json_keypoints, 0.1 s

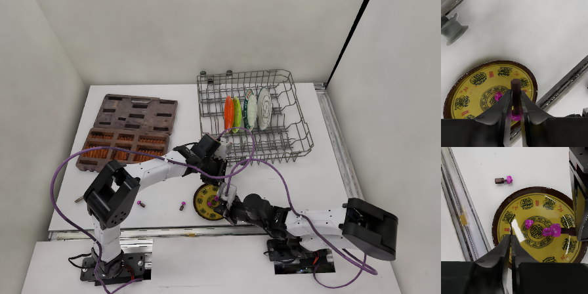R 144 -44 73, 45 81 -38, 87 -49 0, 2. L 232 -71 72, 6 -56 -82, -51 -73 46, 11. Camera -166 -9 984, 52 -7 -85, -10 -99 2
{"right": {"points": [90.5, -140.9, 118.4, 134.4, -38.3, 73.1, 154.0, -49.1, 73.0]}, "left": {"points": [225.4, -3.6, 171.2, 224.5, -82.4, 79.5, 240.4, -59.9, 65.2]}}

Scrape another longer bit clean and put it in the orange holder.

{"right": {"points": [100.6, -165.7, 112.2, 155.8, -71.2, 62.0, 172.1, -82.9, 61.9]}, "left": {"points": [225.5, -3.6, 171.4, 227.3, -78.6, 77.2, 237.5, -64.1, 68.0]}}
